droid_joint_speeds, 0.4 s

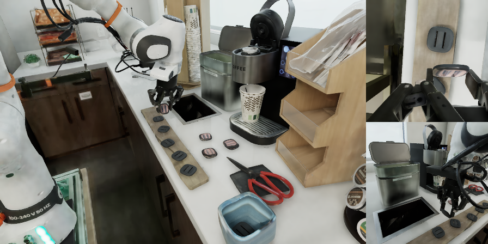R joints 7 4 16 -133 20 135 97, 449 241 82, -13 24 -96, 99 3 -12, 45. Camera 206 -551 478, 32 81 -49, 91 -42 -9

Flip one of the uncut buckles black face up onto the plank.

[-0.09, 0.25, 0.08, 0.02, 1.59, -0.27, -1.51, 0.95]
